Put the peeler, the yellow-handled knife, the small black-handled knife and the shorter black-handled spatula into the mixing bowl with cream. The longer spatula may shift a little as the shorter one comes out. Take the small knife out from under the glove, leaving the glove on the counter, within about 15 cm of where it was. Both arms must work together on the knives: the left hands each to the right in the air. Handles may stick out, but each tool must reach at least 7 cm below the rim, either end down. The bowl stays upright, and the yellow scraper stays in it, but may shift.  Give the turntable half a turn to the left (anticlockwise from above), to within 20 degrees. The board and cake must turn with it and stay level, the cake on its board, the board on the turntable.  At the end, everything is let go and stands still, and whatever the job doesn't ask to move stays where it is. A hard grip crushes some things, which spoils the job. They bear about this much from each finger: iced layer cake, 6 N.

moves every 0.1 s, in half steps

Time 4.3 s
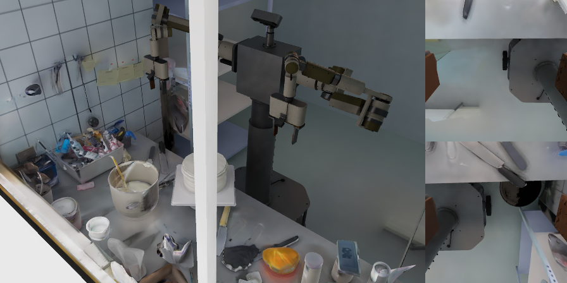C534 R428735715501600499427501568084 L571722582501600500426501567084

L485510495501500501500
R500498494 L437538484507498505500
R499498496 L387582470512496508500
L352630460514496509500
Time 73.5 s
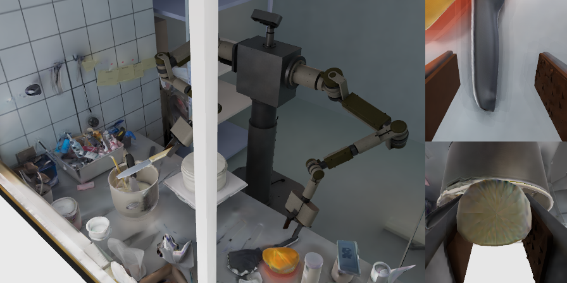C534 R444770624439571465550500413029 L583828554470594484450499587053

R495504497503500495490 L505526493
R492504497503500495490 L502526493
R493504495503500495490 L500524494500498500500
R492504497504500496490 L499526496
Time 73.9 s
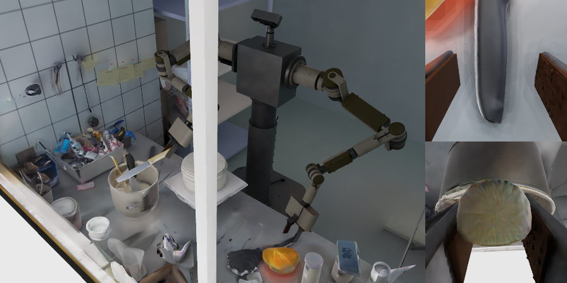C534 R443771623442574467550500413029 L584834552470594483450500587053

R495506497505500493490 L496528498
R495506497503500495490 L496526498
R492504497503500495490 L499514499
R492508497506500492490
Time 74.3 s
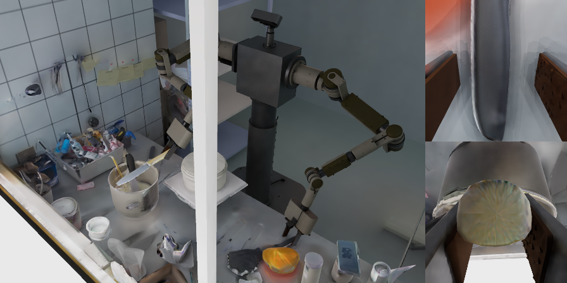C534 R442773623446578469550501413029 L583838552470594483450500587053

R490508495506500492490 L494500511499498499500
R492508494505500490490 L487500522500496497500
R490508495505500490490 L484500525503490497500
R490506495505500493490 L482500522501484499500
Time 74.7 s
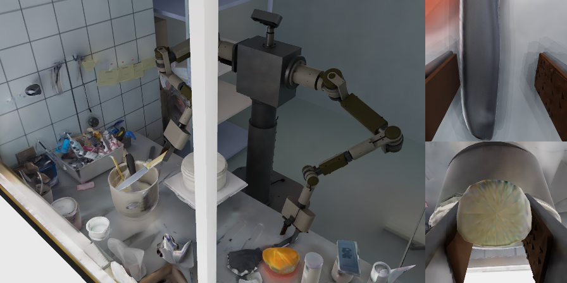C534 R439775621452583472550501413029 L581838555473594482444500583053

R495502497 L488500513500492500500
R495504497503500495490 L489500515501492499500
R493508495505500490490 L485500519503486497500
R495504497 L487500512501492499500
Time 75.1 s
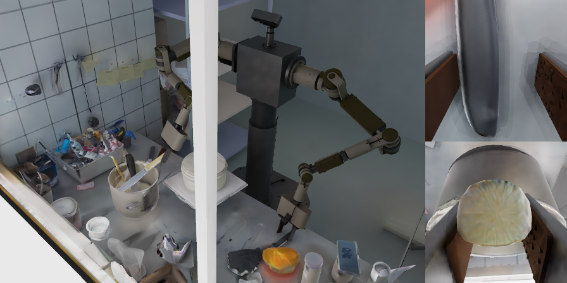C534 R438776621456586475550500413029 L578838559476595481438500578053

R495502497502500496490 L487500512500492500500
R493506495505500493490 L483500517501486499500
R495504497 L488500513501492499500
R495504497503500495490 L485500513500490500500
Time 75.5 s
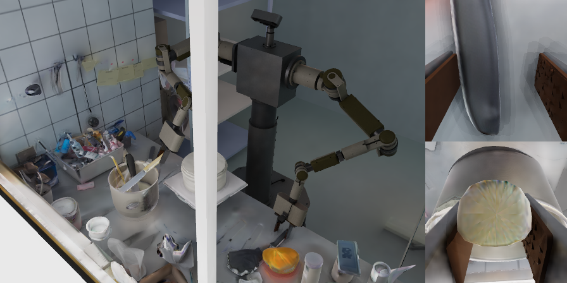C534 R437777620459588477550501413029 L576838561478595479431500573053

R493508495505500490490 L482500516501484499500
R495504497 L485500513503492500500
R495502497503500497490 L494500505
R493506495505500493490
